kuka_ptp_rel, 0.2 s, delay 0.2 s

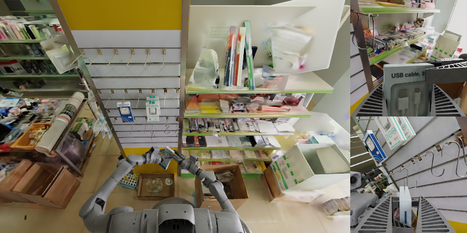R joints -85 -30 -11 -119 53 -19 18, 519 21 1248, 66 75 -4, 64 -59 -50, 52. L joints 61 54 19 -120 -48 40 -26, 532 47 1206, 46 -74 -49, -82 -56 9, 89. Camera -116 6 2311, 70 0 -72, 0 -100 0

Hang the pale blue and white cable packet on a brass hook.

R: PTP_REL {A1 -4.59, A2 -2.02, A3 3.58, A4 -2.14, A5 1.14, A6 1.15, A7 1.74}
R: GRIP(58.4)
L: GRIP(83.0)
